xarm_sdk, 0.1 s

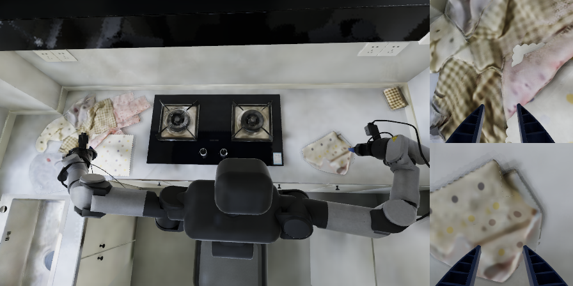R 287 -586 132, 28 10 -96, 8 -99 -8, 44. L 285 789 93, 55 43 -72, 10 -89 -45, 33. Camera 0 4 1196, 28 7 -96, 3 -100 -7
right.set_servo_cartesian([287.4, -585.7, 132.3, -175.3, -16.5, 3.5])
right.set_gripper_position(367)
left.set_servo_cartesian([285.3, 789.3, 93.2, -147.9, -32.0, -11.7])
left.set_gripper_position(278)

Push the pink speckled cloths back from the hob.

right.set_servo_cartesian([287.3, -585.7, 132.3, -175.3, -16.5, 3.5])
right.set_gripper_position(378)
left.set_servo_cartesian([301.1, 762.3, 116.9, -149.9, -34.2, -11.3])
left.set_gripper_position(287)
